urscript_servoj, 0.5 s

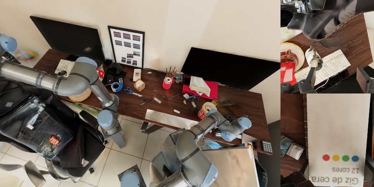R joints -83 -142 -60 -67 92 -51, 813 -250 28, 2 3 -100, 85 -53 0, 82. L joints 55 -100 -56 -99 76 -63, -374 731 528, -5 35 -93, -42 84 34, 67. Camera 77 -209 1194, 22 45 -86, 90 -45 0
servoj([-1.4477, -2.4762, -1.0455, -1.1707, 1.6073, -0.8960]) # right
rq_move(17) # right
servoj([0.9593, -1.7491, -0.9741, -1.7315, 1.3183, -1.0954]) # left
rq_move(61) # left

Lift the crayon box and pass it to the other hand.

servoj([-1.4477, -2.4479, -1.0156, -1.2261, 1.6070, -0.8960]) # right
rq_move(133) # right
rq_move(62) # left
